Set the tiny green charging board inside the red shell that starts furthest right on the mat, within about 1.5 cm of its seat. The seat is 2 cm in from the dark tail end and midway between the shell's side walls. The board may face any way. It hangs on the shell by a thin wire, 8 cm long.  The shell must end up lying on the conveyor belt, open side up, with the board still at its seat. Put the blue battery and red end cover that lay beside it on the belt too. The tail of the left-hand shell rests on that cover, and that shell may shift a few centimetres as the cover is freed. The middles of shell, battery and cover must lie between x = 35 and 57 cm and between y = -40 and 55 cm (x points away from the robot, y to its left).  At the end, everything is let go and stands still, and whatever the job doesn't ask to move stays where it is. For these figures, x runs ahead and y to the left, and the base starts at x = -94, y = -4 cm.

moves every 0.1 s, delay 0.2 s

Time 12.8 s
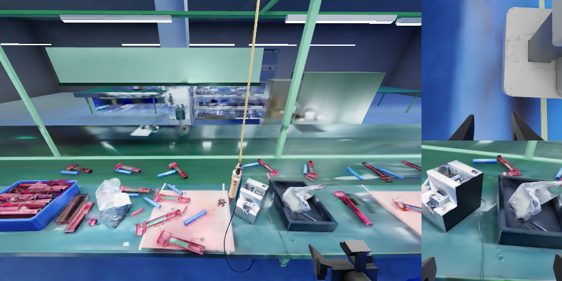C527 R590623314504530595599489499089e581644161 L456663276554584501503499400028e369596187 E500527

B520496500
B519496500
B519496500
B519496500
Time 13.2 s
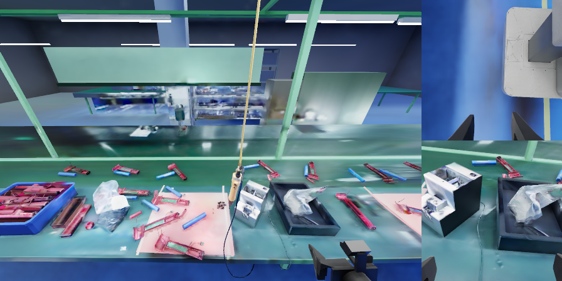C527 R591621319504530595599489499089e583643165 L458662280554584501504499400028e371594190 E500527

B520496500
B520496500
B520496500
B520496500
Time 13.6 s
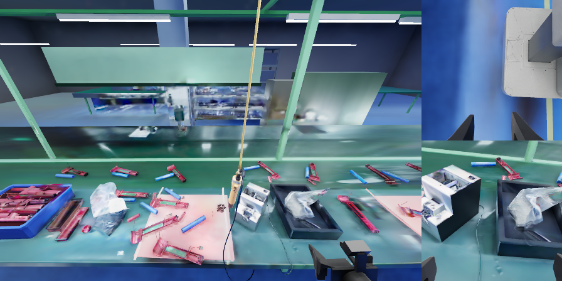C527 R592625314505530595599489499089e583646160 L459665276554584501503499400028e371597186 E500527

B520495500
B520495500
B520496500
B520496500
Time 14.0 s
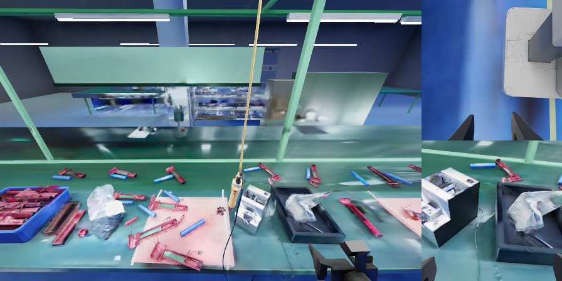C527 R588624316503530595599489500089e581645162 L455664276554584501504499400028e368597185 E500527

B520496500
B520496500
B520496500
B519496500
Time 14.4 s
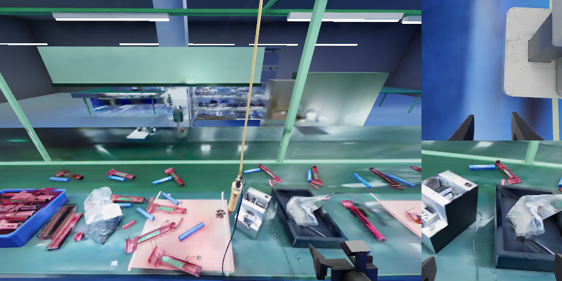C527 R589623317503530595599489500089e582644163 L456663277554584502504499400028e370596186 E500527

B519496500
B519496500
B520496500
B520496500
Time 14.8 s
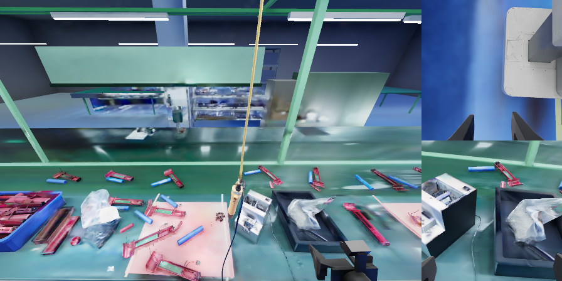C527 R590623321504530595599489499089e582645167 L457663283554584501503499400028e369596193 E500527

B520496500
B520496500
B520496500
B520496500
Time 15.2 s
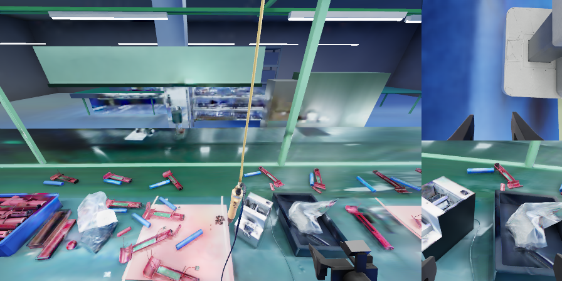C527 R589628319504530595599489499089e580649165 L455668281554584501503499400028e368601191 E500527

B520496500
B520496500
B520496500
B520496500
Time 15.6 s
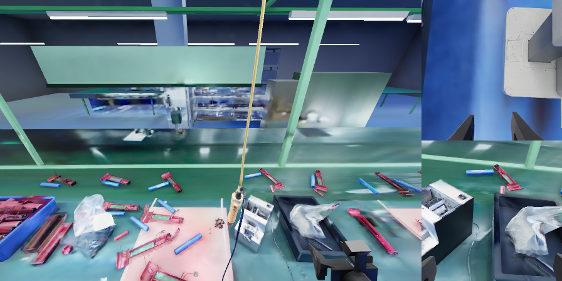C528 R587624316504530595599489500089e580646162 L454664277554584501504499400028e367597186 E500527

B520496500
B520496500
B519496500
B519496500
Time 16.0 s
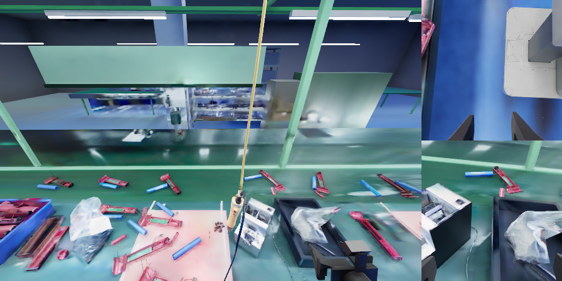C527 R589623316505530595599489499089e580644163 L455663278554584501503499400028e367596189 E500527

B519496500
B520496500
B520496500
B520496500
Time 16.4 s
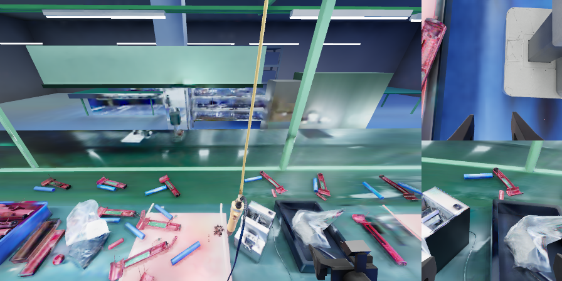C526 R589624312506530595599489497089e578645159 L455664276554584500501499400028e366596188 E500527

B520496500
B520496500
B520496500
B520496500
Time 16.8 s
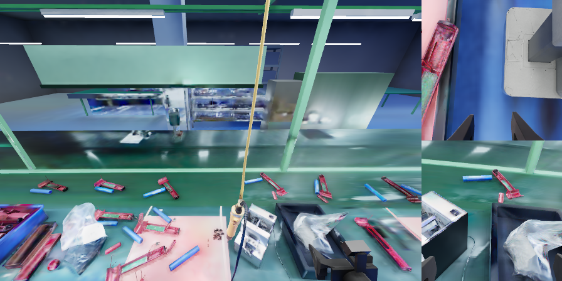C527 R588624314505530595599489498089e578645160 L454664276554584501502499400028e366597187 E500527

B520496500
B520496500
B520496500
B520496500
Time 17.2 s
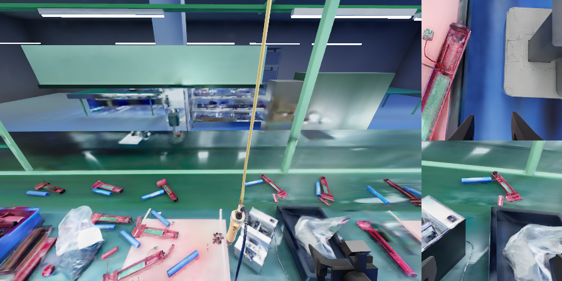C527 R588624315505530595599489499089e579645161 L454664277554584501503499400028e367597187 E500527

B520496500
B519496500
B519496500
B519496500
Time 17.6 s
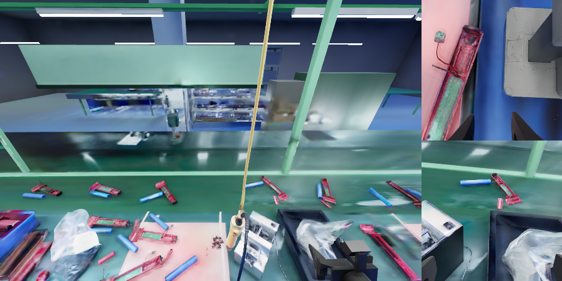C527 R590624318503530595599489500089e584645164 L457664278554584502504499400028e371596187 E500527

B520496500
B520496500
B520496500
B520496500
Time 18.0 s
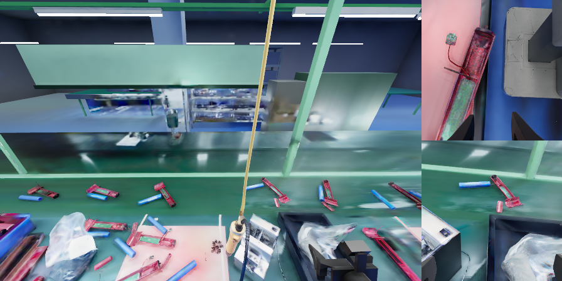C526 R588622317504530595599489499089e579643163 L455662278554584501503499400028e367595188 E500527

B520496500
B520496500
B520496500
B520496500
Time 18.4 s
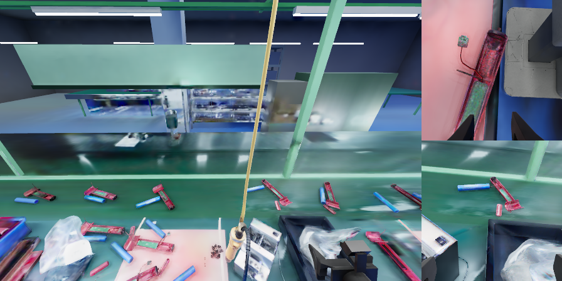C527 R586621317505530595599489499089e577643163 L452661279554584501503499400028e365594189 E500527

B520496500
B520496500
B519496500
B519496500
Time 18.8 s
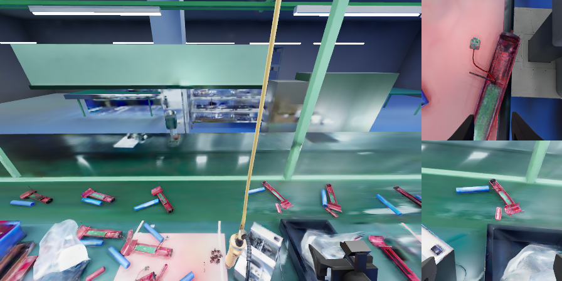C527 R587623315505530595599489499089e578644161 L454663277554584501503499400028e366596188 E500527

B519496500
B520496500
B520496500
B520495500
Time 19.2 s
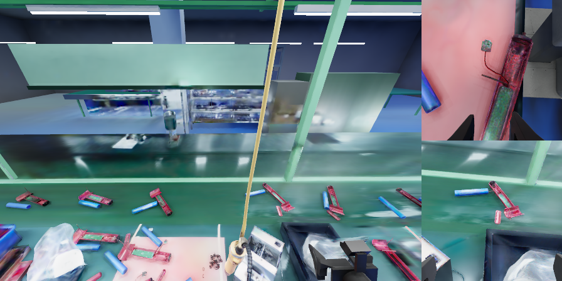C526 R589623316504530595599489499089e581645162 L456663277554584501504499400028e368596186 E500527

B520495500
B520496500
B520496500
B520496500
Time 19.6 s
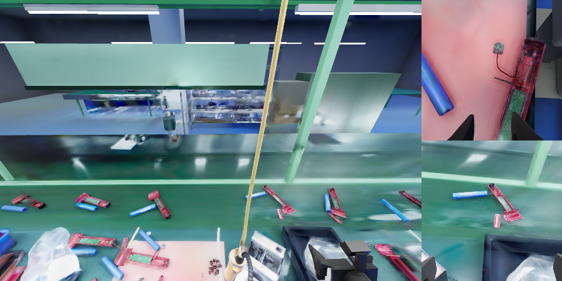C527 R588623315504530595599489499089e579645161 L454663277554584501503499400028e366596187 E500527

B520496500
B520496499
B520496500
B520496500
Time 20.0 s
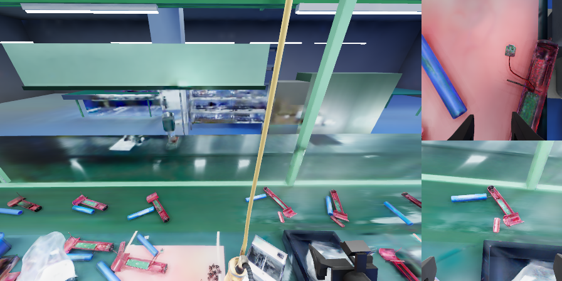C527 R590624319504530595599489499089e581646165 L456665281554584501503499400028e368597191 E500527

B520496500
B515497500
B510497500
B505498500
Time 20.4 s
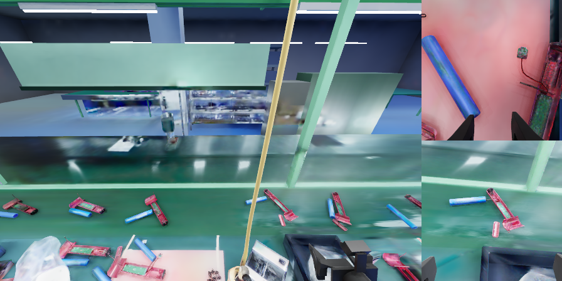C527 R590628318505530595599489499089e581649164 L457668280554584501503499400028e369600190 E500527

hold
hold
hold
E501677
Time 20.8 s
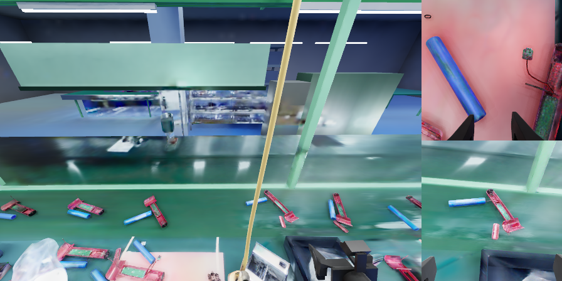C527 R588622315504530595599489499089e580643161 L455662276554584501504499400028e368595186 E500532

E501677
E500636
E500562
E500512
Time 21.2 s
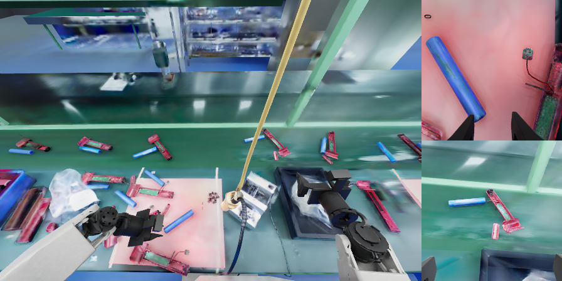C550 R589619312505530595599489499089e580640158 L456659274554584501503499400028e368592185 E500551

hold
hold
L503503504500496501517
L506506508499492502517
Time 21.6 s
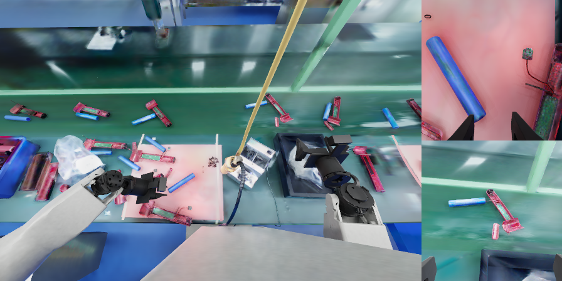C563 R589613313504530595599489499089e580634159 L456653275554584501503499400028e369586185 E500562

L511512515499485503510
L513514522500480504500
L516516526500478505500
L518516528499477505500
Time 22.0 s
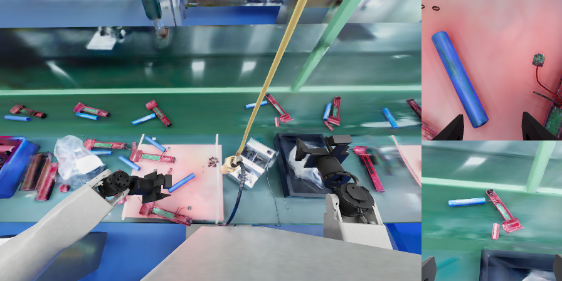C563 R589613313504530595599489499089e580634159 L459658279549587509521498402044e373594186 E500562

L517515529499477504500e539551501
L517514528500478504500e544551500
L514511520500483502500
L512508513500488501500
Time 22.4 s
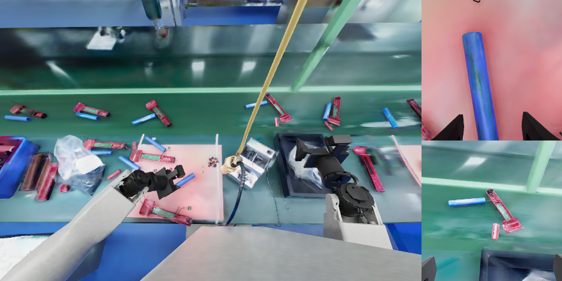C563 R589613313504530595599489499089e580634159 L464665287540590519545499411044e383608186 E500562

L507503507499493500500e569545475
L504503503499495500500e553531481
L504502500498496500500e536520487
L504501498e519509493
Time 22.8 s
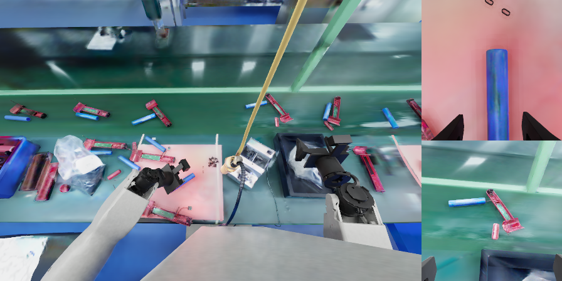C563 R589613313504530595599489499089e581634159 L467667292534591525555502417044e400623182 E500562

L503500499e503500498
Le494496501
Le493495501
Le495496501
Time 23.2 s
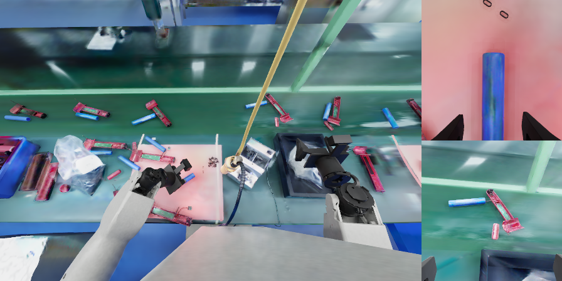C563 R589613313504530595599489499089e581634159 L468668292535591524557500418044e408627179 E500562

Le495496500
Le495496501
L498507498499500501500
L496514496498500503500
L494524495496501505500
L495529494496501506500e511505499
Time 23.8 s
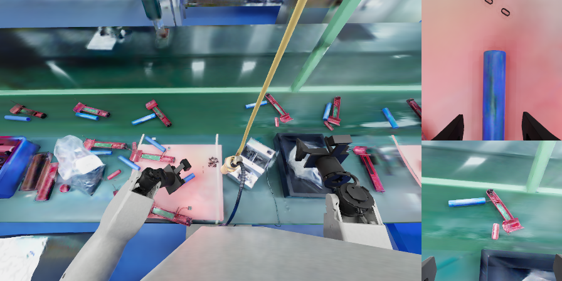C563 R589613313504530595599489499089e581634159 L467670291533592523558500418044e408628179 E500562

L496526497497500504500e519508495
L500518501
L505512500
L502509500e520507493
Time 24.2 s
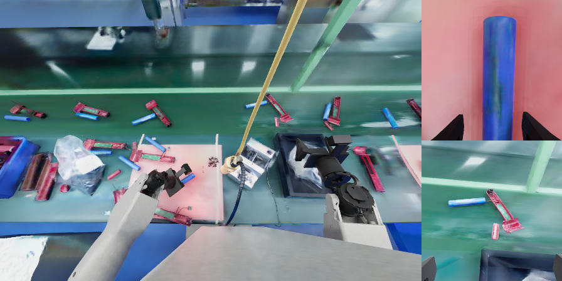C563 R589613313504530595599489499089e581634159 L464680290526595519557501418044e411629178 E500562

L502504500e517505494
L503501500
L504499499500501498495
L501499500500501499495
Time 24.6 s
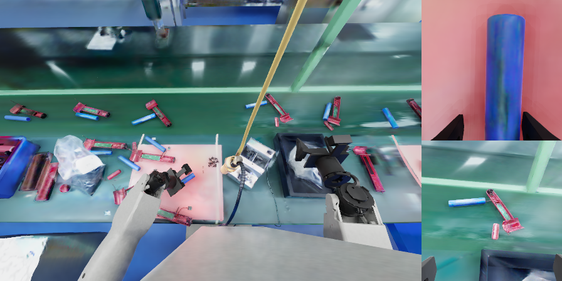C563 R589613313504530595599489499089e581634159 L465683290527594519558500419044e417631176 E500562

L502499500500501500490
L501499500500500500490
L500499501501500500490
L501499500500500500490
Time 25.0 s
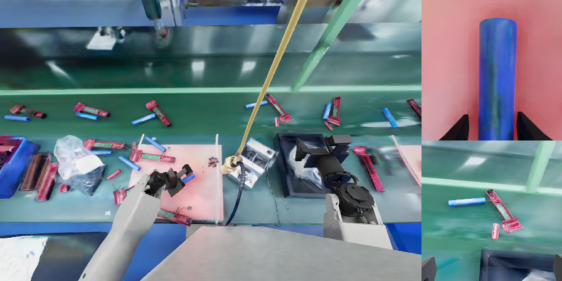C563 R589613313504530595599489499089e581634159 L465683290528594519557500418031e417631176 E500562

L501499500500500500490
L500499500500500500490
L500499500500500500495
L500499500500500500495
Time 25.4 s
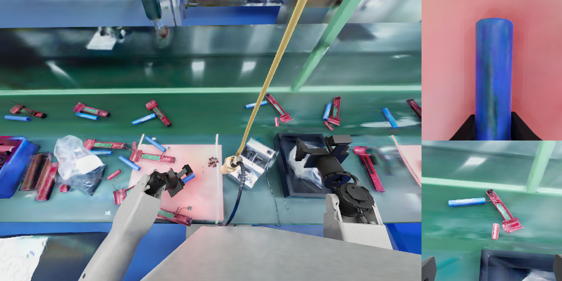C563 R589613313504530595599489499089e581634159 L465683289528594519557499418026e417631176 E500562

L500499500500500500495
L500499500500500500505
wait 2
L500491500
L500483500
L500469502e502501502
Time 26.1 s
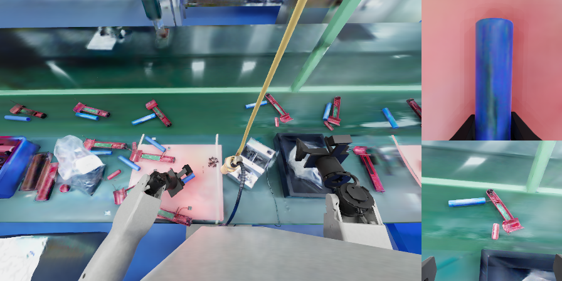C563 R589613313504530595599489499089e581634159 L465683289528594519557499418026e417631176 E500562

L500457504e502502505
L502460518
L507468527
L506481547e522523546
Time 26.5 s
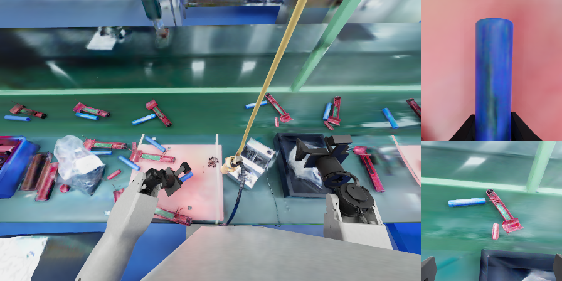C563 R589613313504530595599489499089e581634159 L465671290528594517557498418026e418633180 E500562

L509490560e525524557
L513495571e524522570
L518494578e524518579
L524494584502502499500e526514586
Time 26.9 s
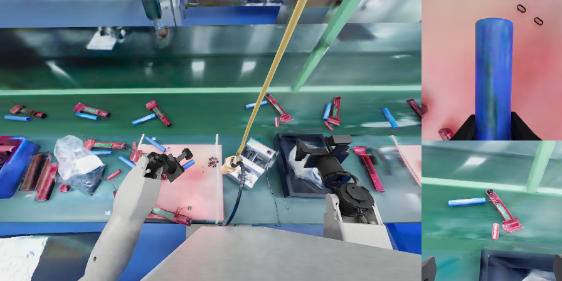C563 R589613313504530595599489499089e581634159 L468668306527595518558499418026e424639195 E500562

L532493590502505499500e530510593
L543493592501508499500e535505598
L551492594501510500500e541500601
L558492597501512500500e547495604
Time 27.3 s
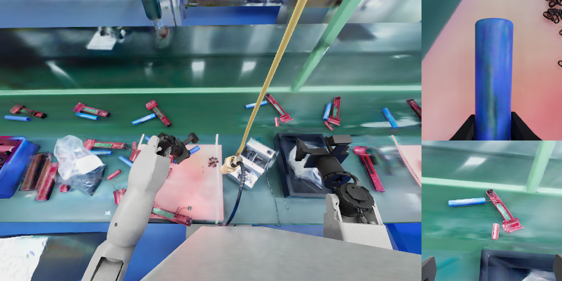C563 R589613313504530595599489499089e581634159 L473668323528594518556499417026e430643212 E500562

L565490600502513500500e552489606
L570490603501514500500e557482608
L573489605501514500500e561475609
L576488607502515500500e565467609
